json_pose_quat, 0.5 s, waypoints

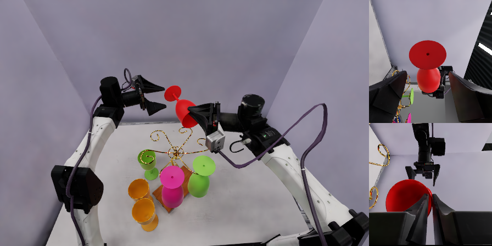R 353 -34 462, 19 98 -3, 4 2 100, 5. L 483 70 425, 32 -95 -1, 0 0 100, 78. Camera -51 6 831, 69 -3 -72, -5 -100 0
{"right": {"position": [0.353, -0.034, 0.462], "rotation": [0.054, 0.080, 0.714, 0.694], "gripper": 0.005}, "left": {"position": [0.483, 0.070, 0.425], "rotation": [0.696, 0.700, 0.115, 0.112], "gripper": 0.078}}

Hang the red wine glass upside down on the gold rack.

{"right": {"rotation": [0.055, 0.080, 0.714, 0.694], "gripper": 0.000}, "left": {"position": [0.481, 0.069, 0.424], "rotation": [0.696, 0.700, 0.115, 0.114], "gripper": 0.079}}
